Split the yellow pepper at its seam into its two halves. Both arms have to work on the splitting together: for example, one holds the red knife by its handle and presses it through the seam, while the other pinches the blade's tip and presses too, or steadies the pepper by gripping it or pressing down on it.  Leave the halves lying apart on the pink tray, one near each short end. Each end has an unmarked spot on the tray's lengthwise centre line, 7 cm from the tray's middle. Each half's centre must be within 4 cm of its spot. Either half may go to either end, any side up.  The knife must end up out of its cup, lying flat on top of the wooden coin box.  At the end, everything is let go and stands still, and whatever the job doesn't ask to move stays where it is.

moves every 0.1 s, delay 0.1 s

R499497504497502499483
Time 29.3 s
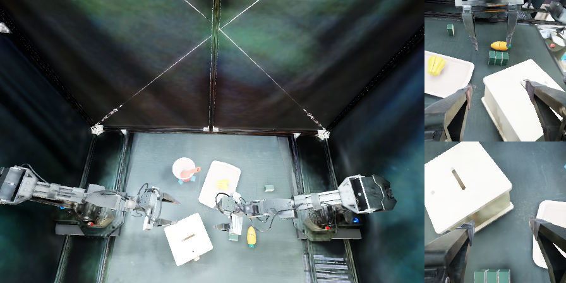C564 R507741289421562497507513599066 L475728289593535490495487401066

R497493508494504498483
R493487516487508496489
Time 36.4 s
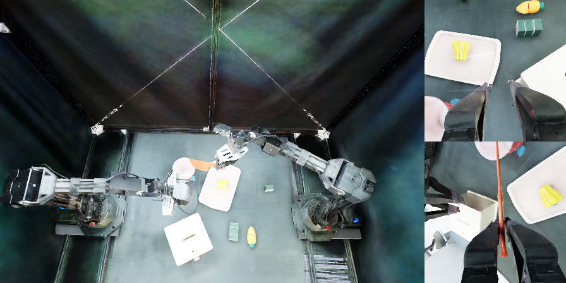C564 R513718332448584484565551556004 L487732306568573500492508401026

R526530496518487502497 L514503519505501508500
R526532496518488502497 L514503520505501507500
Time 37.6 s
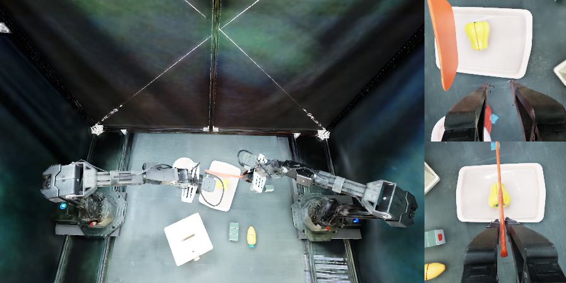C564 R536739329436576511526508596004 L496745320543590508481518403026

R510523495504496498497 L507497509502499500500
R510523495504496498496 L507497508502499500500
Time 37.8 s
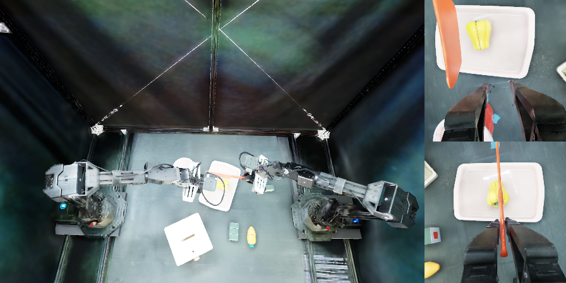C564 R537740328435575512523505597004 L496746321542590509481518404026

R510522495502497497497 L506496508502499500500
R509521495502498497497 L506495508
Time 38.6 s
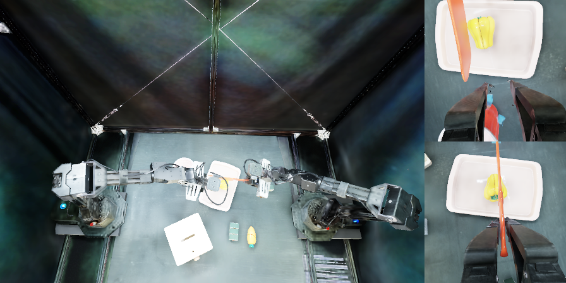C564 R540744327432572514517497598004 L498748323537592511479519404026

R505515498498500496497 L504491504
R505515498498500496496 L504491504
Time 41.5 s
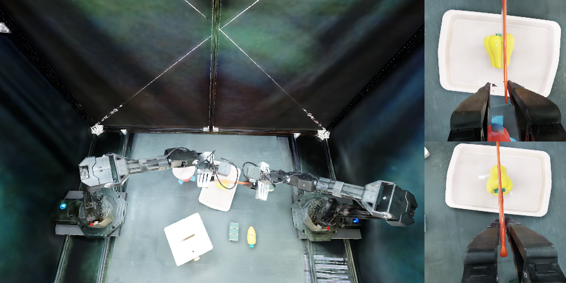C564 R540750326434574513517498598004 L508755332538593494482501402019

L497510496
L497510496
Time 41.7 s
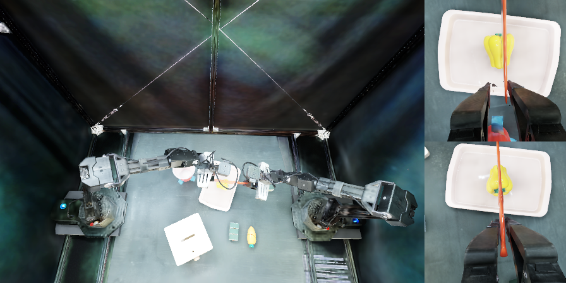C564 R540750326434574513517498599004 L508755332538593494482501402019

L497510497
L497508497
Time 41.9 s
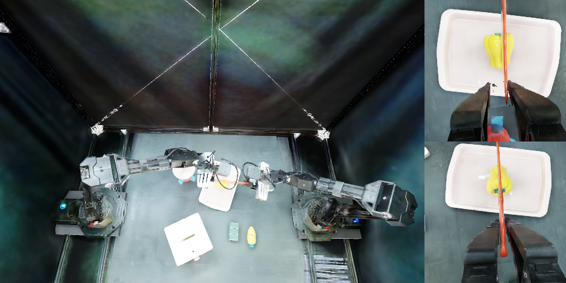C564 R540750326434574513517498599004 L508756332537593494481501402019

L498504497
L499503497
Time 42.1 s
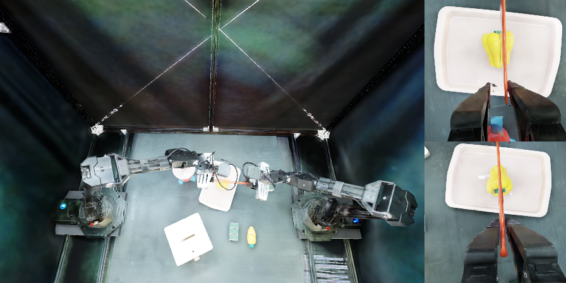C564 R540750326434574513517498599004 L507757332536593494481501402019

L499501498
hold
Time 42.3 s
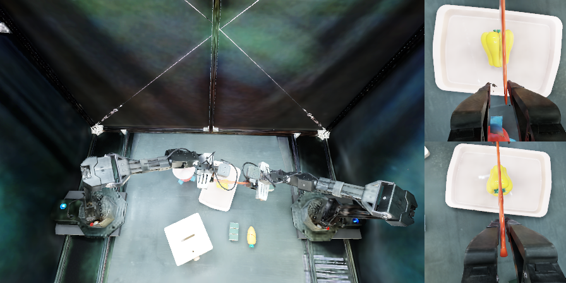C564 R540750326434574513517498599004 L507758332536593494481501402019

hold
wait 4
L499500497500500500481
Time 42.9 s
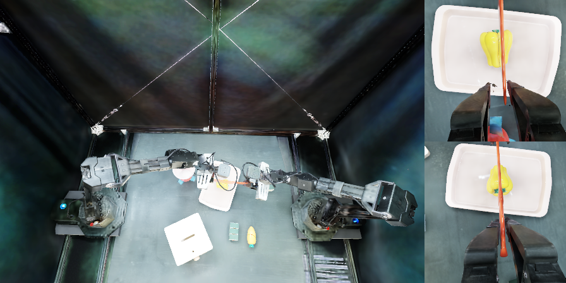C564 R540750326434574513517498599004 L507758331536593494481501402019

L499499495500500500481
R500502500 L500500496500500500493
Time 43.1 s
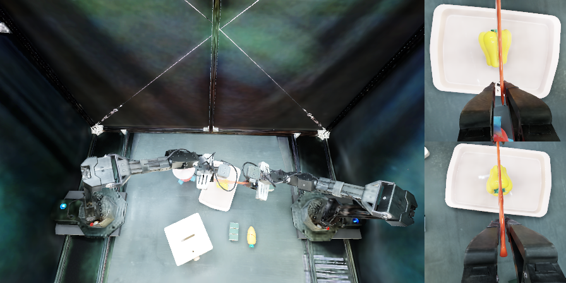C564 R540750326434574513517498599004 L507758331535593493480500402002

R500504500 L500501499
R500506500 L500503500
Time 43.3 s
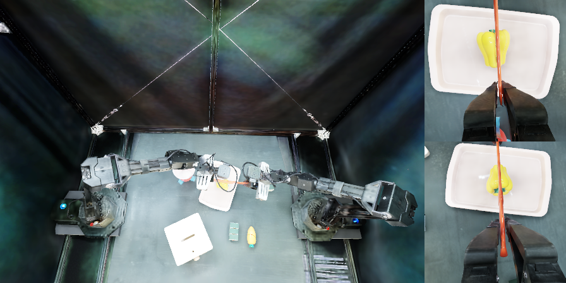C564 R540750326434574513517498599004 L507758330535593493481500402002

R500507501 L500505500
R500506501 L501504500
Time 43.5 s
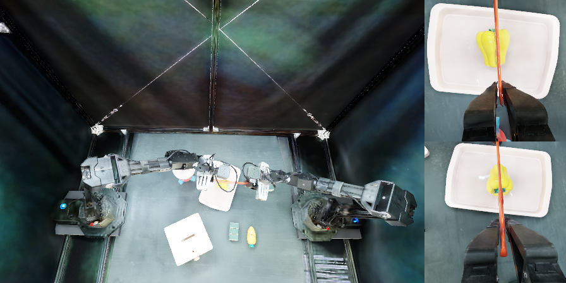C564 R540751326434574513517498599004 L507759330535593493481500402002

R500504501 L501502500
R501503500
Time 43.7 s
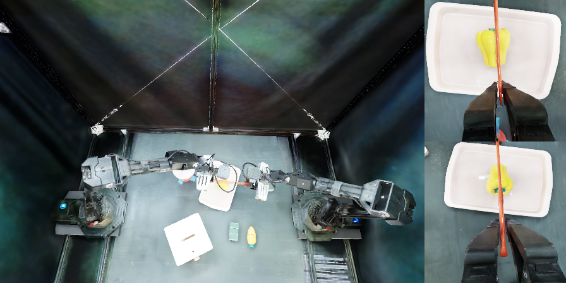C564 R540751326434574513517498599004 L507759330535593493481500402002

R500502501
hold
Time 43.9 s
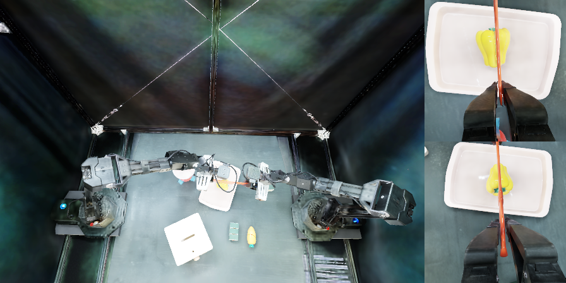C564 R540752326434574513517498599004 L507760330535593493481500402002

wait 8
R500503500 L501502499
R501507500 L501505499
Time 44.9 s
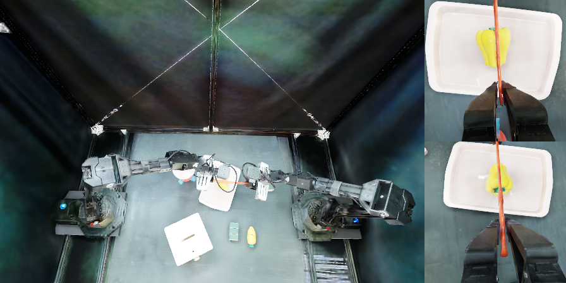C564 R540752326434574513517498599004 L506760330535593493481500402002

R501506500 L501505499
R501507499 L501506499
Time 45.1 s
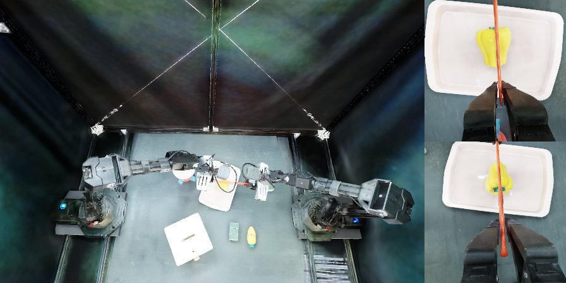C564 R540753326434574513517498599004 L507761331535593493481500402002

R500507499 L501507499
R500506499 L501505499
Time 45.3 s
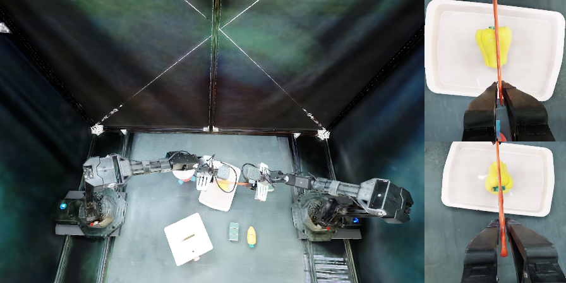C564 R540754326434574513517498599005 L507762331535593494481500402002

R500504499 L500503499
hold
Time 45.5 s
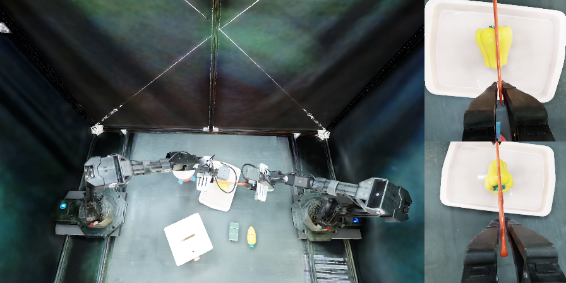C564 R540755326434574513517498599005 L507763331535593494481500402002

hold
hold
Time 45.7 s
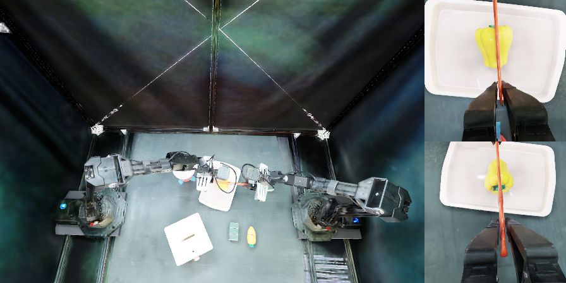C564 R540755326434574513517498599004 L506763331535593494481500402002

hold
R500505499 L501505499
R500510499 L501510499
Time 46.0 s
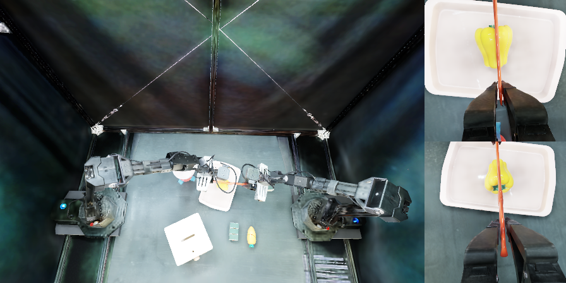C564 R540756326434574513517498599004 L506763330535593493481500402002

R500513499 L501512500
R500512499 L501512499
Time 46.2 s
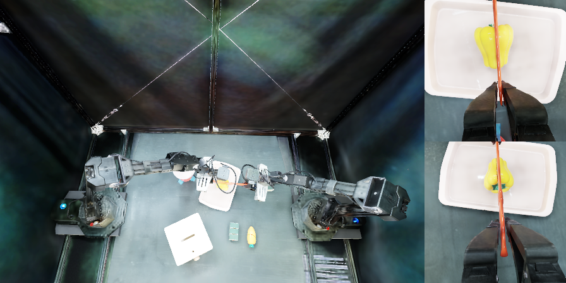C564 R540758326434574513516497599005 L506765331535593493481500402002

R500510499 L502510499
R500508498 L501509499
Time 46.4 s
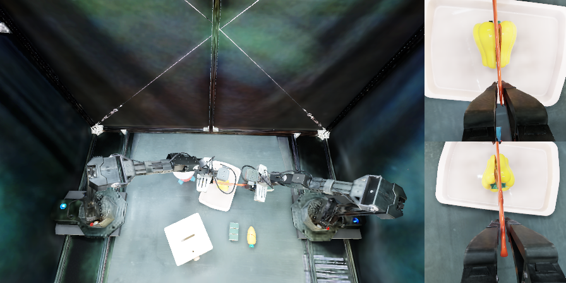C564 R540760326434574513516497599005 L506768331535593493481500402002

R500508498 L501509499
R499508498 L500509500
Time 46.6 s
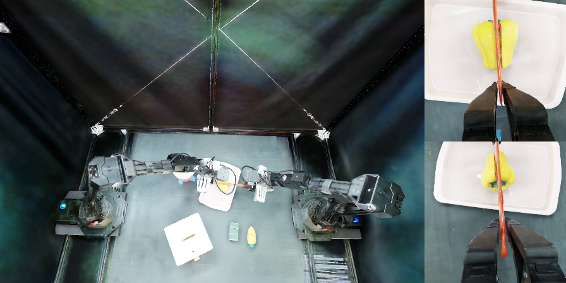C564 R540761326434574513516497599005 L507769331535593493481500402002

R499505499 L501506499
R498502499 L501503500
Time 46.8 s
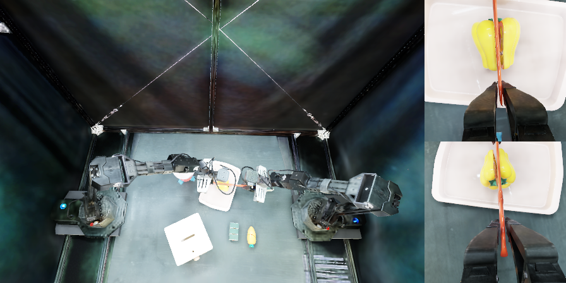C564 R540763326434574513516497599005 L507770331535593493481500402002

hold
R499499499
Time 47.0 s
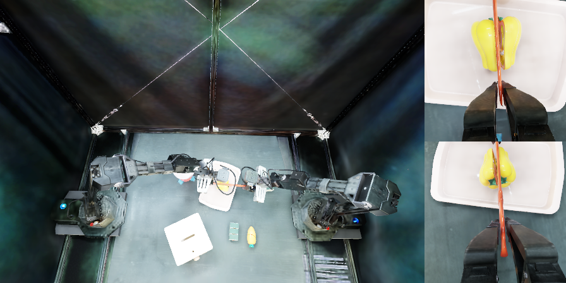C564 R540763326434574513517497599004 L507771331535593493481500402002

R499498498
R499498498
